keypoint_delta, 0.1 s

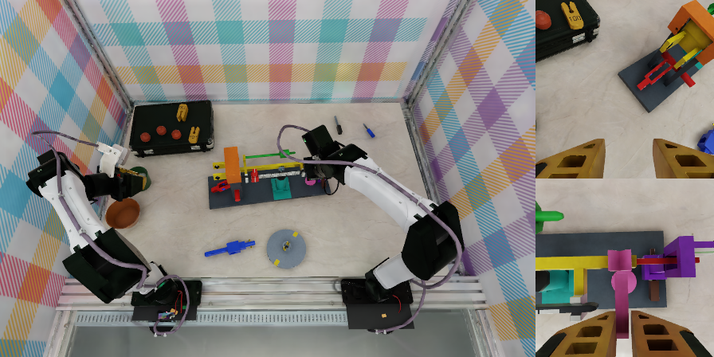R 138 798 495, -6 86 50, 99 -1 13, 8. L -357 721 418, 54 64 55, 82 -26 -51, 29. Camera 960, -1 87 50, 100 1 0

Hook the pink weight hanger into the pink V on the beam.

R499503501507500499492500497 L500500500504499498497501503
